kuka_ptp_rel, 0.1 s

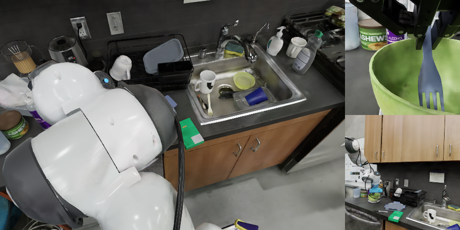R joints 18 18 -2 -119 78 158 -101, 652 214 232, 44 51 -74, 75 -66 -1, 15. Camera 0 19 927, 57 -21 -79, -34 -94 1

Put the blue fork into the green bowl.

PTP_REL {A1 -0.05, A2 0.26, A3 0.09, A4 0.07, A5 0.55, A6 0.13, A7 -0.48}
GRIP(0.0)
